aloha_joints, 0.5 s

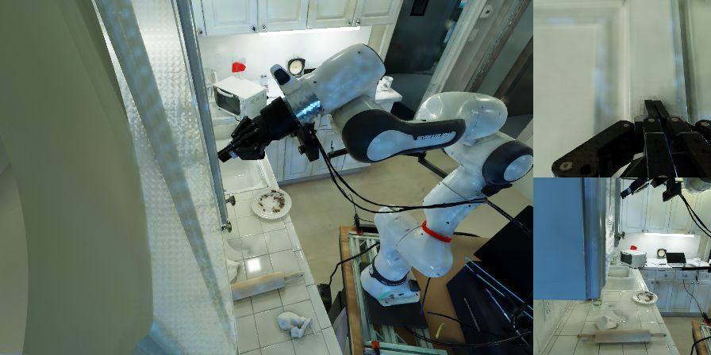R joints 31 -35 -19 -116 -6 143 -6, 546 75 671, 82 25 -52, -31 95 -2, 0. Camera 419 492 1012, 6 -72 -69, -100 -9 0
[0.543, -0.605, -0.326, -2.032, -0.103, 2.487, -0.113, 0.00]

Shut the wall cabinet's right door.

[0.573, -0.552, -0.355, -1.990, -0.063, 2.523, -0.131, 0.00]
